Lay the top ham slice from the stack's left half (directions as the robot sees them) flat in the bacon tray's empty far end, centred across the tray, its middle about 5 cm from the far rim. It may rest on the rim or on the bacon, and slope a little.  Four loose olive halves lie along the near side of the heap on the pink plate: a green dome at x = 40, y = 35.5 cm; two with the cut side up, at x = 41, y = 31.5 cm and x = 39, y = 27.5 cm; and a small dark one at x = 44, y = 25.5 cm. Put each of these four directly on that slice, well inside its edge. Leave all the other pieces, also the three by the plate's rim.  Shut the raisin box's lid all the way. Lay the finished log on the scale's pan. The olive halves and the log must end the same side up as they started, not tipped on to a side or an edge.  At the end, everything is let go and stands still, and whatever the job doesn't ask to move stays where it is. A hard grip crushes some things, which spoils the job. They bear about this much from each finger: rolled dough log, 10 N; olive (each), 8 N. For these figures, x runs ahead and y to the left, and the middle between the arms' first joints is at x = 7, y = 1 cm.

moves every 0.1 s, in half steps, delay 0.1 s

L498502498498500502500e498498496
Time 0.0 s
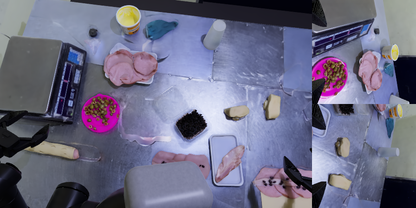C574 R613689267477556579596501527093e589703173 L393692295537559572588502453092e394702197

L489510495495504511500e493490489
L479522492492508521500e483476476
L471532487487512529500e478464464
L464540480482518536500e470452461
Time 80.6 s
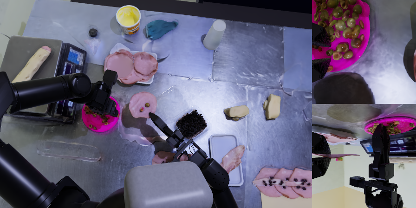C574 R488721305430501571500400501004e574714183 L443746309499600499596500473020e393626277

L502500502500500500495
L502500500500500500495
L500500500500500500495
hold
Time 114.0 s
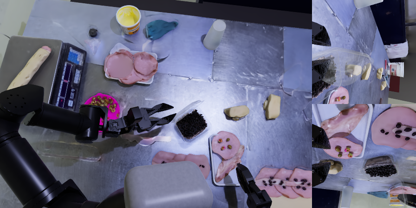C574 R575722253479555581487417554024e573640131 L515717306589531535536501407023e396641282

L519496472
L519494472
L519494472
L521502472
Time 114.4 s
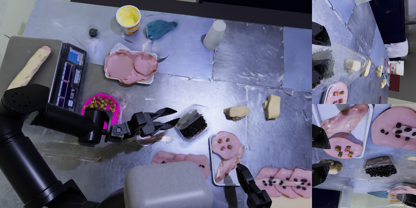C574 R575722253479555581487417554024e573640131 L518716302589531535536501407023e398641283

L519510474
L517516472
L517516474
L519516474
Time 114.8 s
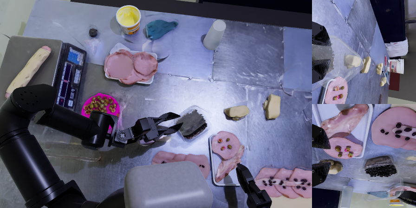C574 R575722253479555581487417554024e573640131 L522718297589531534536501407023e401644285

L518514476
L518514476
L516514478
L513510485
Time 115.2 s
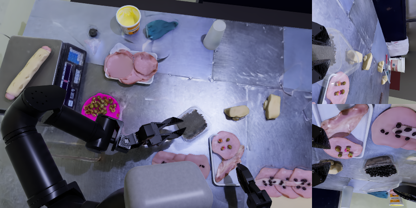C574 R575722253479555581487417554024e573640131 L525721293589531534536500407023e405648287

L509512489
L509516493
L509520491
L507516493
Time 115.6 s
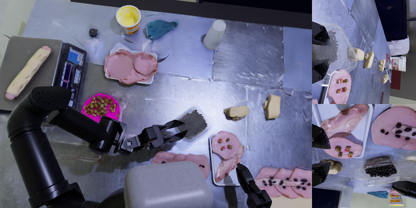C574 R575722253479555581487417554024e573640131 L527724291589531534536501407023e407650288

L507514493
L508512495
L507512493
L506510495
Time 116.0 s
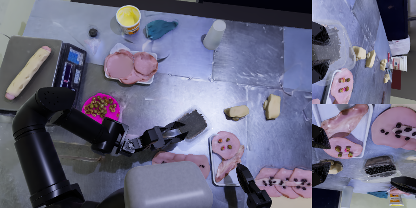C574 R575722253479555581487417554024e573640131 L528727290589531534536500407023e409653289

L506508495
L506508495
L506508495
L506506495
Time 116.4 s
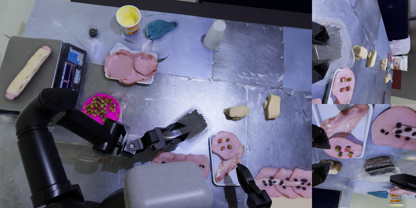C574 R575722253479555581487417554024e573640131 L528729289589531534536500407023e411655289

L506504497
L504504496
L504506498
L504506498
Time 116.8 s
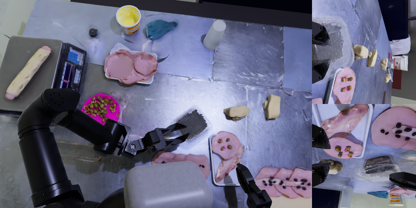C574 R575722253479555581487417554024e573640131 L529730289589531534536500407023e411656289

L504504498
L504502496
L504502496
L504504498
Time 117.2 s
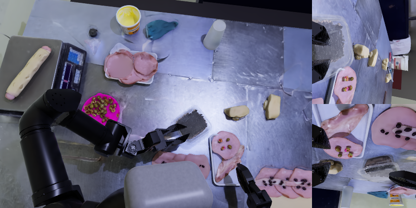C574 R575722253479555581487417554024e573640131 L529731288589531534536500407023e412657289

L504504498
L504504498
L504506496
L502508496
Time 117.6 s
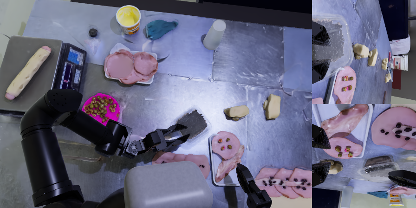C574 R575722253479555581487417554024e573640131 L530731288589531534536500407023e412658290

L502508496
L500508496
L500508498
L500508498
L498508498
L498508498
L498506498
L498506498
L498506498
L498506498
L498506498
L498506498
L498506498
L498506498
L495496494498500502506
L491484493498500502506
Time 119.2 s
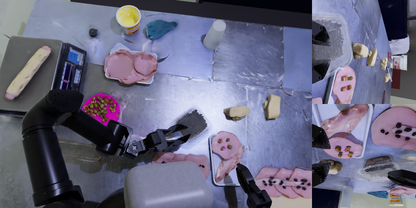C574 R575722253479555581487417554024e573640131 L531731288589530534535500407024e413658290

L489474495500500502505
L492466499
L494464499
L496476500
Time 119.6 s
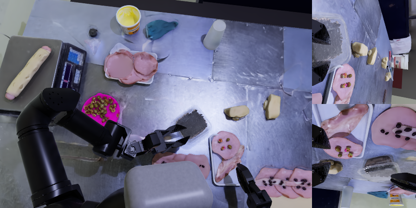C574 R575722253479555581487417554024e573640131 L529727286589532533535500406029e411654289

L494478501500500498511
L490474497500500498511
L487468493500498498508
L489468493
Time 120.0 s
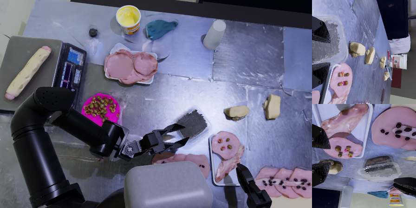C574 R575722253479555581487417554024e573640131 L527723285589532533535500406038e408651289

L489468493
L492476497
L496486500
L500494502
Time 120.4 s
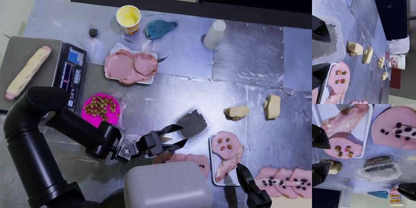C574 R575722253479555581487417554024e573640131 L525719284589532534536499407039e406648288

L502494502
L502494502
L502494502
L502494502
L500496502
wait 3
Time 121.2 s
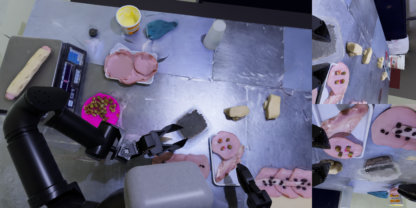C574 R575722253479555581487417554024e573640131 L525719284589531534536500407039e406648288

hold
hold
hold
hold
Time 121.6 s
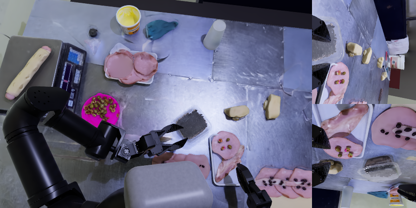C574 R575722253479555581487417554024e573640131 L525718284589531534536500407039e406648288

hold
hold
hold
hold
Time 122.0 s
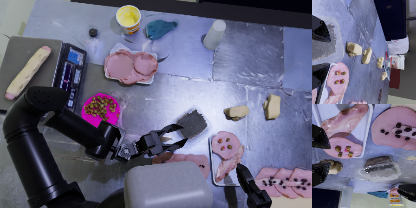C574 R575722253479555581487417554024e573640131 L525718284589531534536500407039e406648288

hold
hold
hold
